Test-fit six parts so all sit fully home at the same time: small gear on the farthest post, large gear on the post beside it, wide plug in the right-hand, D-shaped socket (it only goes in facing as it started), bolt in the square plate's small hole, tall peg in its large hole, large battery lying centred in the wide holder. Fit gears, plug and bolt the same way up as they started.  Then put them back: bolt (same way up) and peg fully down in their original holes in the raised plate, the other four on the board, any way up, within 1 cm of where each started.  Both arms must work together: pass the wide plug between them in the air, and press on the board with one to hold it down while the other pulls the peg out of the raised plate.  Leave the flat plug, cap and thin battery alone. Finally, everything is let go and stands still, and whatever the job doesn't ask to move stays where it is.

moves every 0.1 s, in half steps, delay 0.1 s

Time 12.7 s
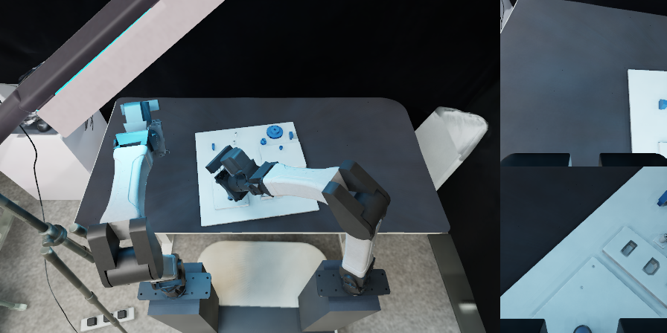C557 R484719363449577538560500580014 L429686380486573567598499521000

R500494502 L480480483508498501500
R500496502 L482480486510498501500
L487482488508498501500
L493482493508498501500
L495482495506498501500
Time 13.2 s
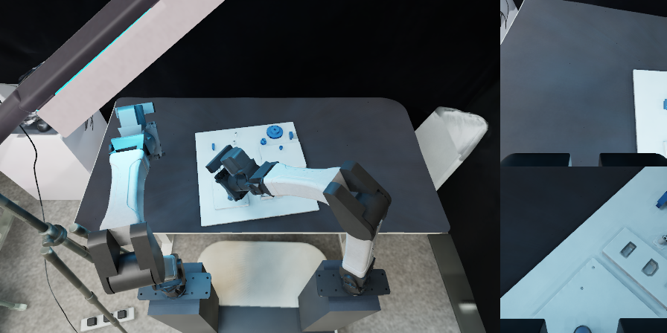C557 R484719363448577538560500580014 L427686378486572568597498522000

L495482495506498501500
L495482495508498501500
L495484495506498501500
L496490498
hold
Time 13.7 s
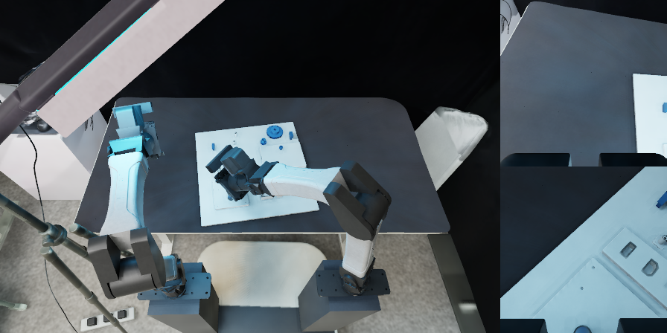C557 R484719363448577538560500580014 L426684377485570570597498523000

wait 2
R500508498
R504516498496500498490
R504518497
R504520497
R505520495
R505518495
R507516491
R511514489
R511514489
R507510493
R503506494
